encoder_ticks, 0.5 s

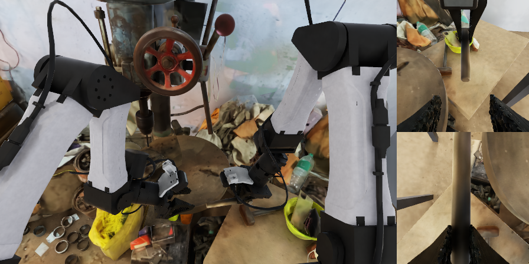R joints -3 132 49 -11 -21 -99, 274 -198 69, -4 36 -93, 100 9 -1, 19. L joints -27 150 41 66 49 35, 263 -40 100, 8 -90 -43, -100 -10 2, 51. Camera -80 -4 623, 77 -12 -63, -11 -99 6
2008,3551,2606,1928,1806,918,19,1740,3756,2519,2800,2610,2441,51

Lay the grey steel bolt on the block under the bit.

2010,3550,2613,1915,1799,917,0,1740,3756,2519,2800,2610,2441,50
